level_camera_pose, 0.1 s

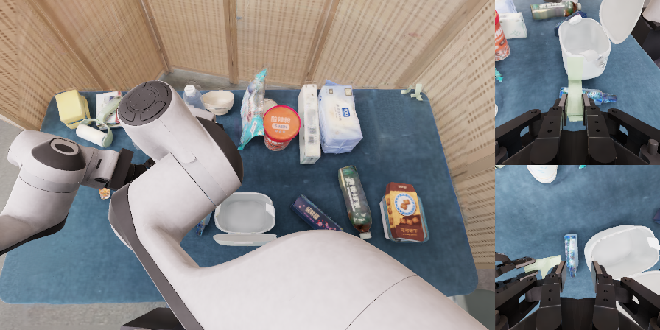R -100 600 183, 6 100 1, 95 -6 -31, 32. L -204 698 182, 78 62 -12, -16 1 -99, 17. Camera 839, 1 94 34, 100 -1 0
R475650296506600501595494469032 L449674296578562488484501401017

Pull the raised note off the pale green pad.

R467652296509600498597491478032 L449673296578561490487500401000
